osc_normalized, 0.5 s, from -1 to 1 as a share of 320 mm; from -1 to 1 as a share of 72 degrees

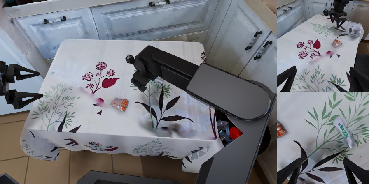R 619 -46 80, 7 -1 -100, 81 -58 6, 79. L 502 333 195, 46 -79 -42, -87 -50 0, 99. Base. Camera 209 -78 677, 52 9 -85, 12 -99 -4

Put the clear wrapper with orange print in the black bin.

[-0.212, 0.356, -0.068, -0.004, 0.055, 0.306, -0.60, 0.000, 0.000, 0.000, 0.000, 0.000, 0.000, -0.99, 0.000, 0.000, 0.003]
